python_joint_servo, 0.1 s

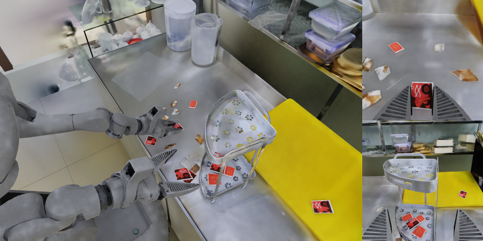R joints -129 4 7 -162 6 -16 6, 330 -258 318, 92 0 -38, -2 -100 -3, 119. L joints 69 -4 22 -101 -7 31 28, 502 74 31, 77 5 -64, 7 -100 0, 39. Camera 126 -553 983, 34 53 -78, 84 -54 0
right.servo_j([-2.250, 0.076, 0.126, -2.834, 0.102, -0.277, 0.104])
right.gripper.move(0.119)
left.servo_j([1.204, -0.072, 0.379, -1.766, -0.126, 0.534, 0.497])
left.gripper.move(0.039)

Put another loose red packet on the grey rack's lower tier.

left.servo_j([1.238, -0.071, 0.389, -1.893, -0.129, 0.631, 0.518])
left.gripper.move(0.034)
